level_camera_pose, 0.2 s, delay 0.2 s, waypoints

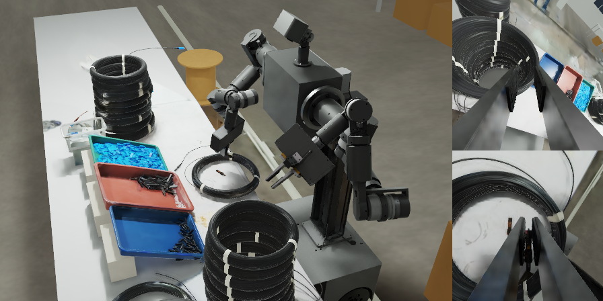R -11 1183 1719, -13 95 27, 64 -13 76, 7. L 132 855 1094, -73 64 -23, -59 -43 68, 18. Camera 1274, 0 56 83, 100 0 0
R497796680487595527564487576007 L533714524427564477441457568018

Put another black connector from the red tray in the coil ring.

R498797680486595528564487576001 L533714524426563477442457569017
